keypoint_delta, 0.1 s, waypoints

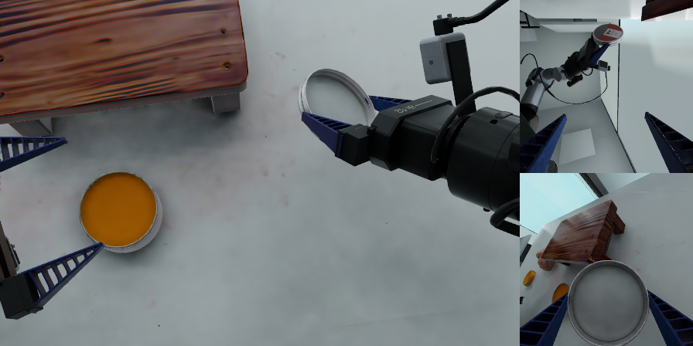R 87 722 248, -70 50 51, 71 58 40, 97. L -167 625 131, 93 0 38, -38 0 93, 103. Camera 857, 0 97 24, 100 0 0

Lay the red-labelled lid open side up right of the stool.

R496543518554569525513478507 L500500500499501504503501496
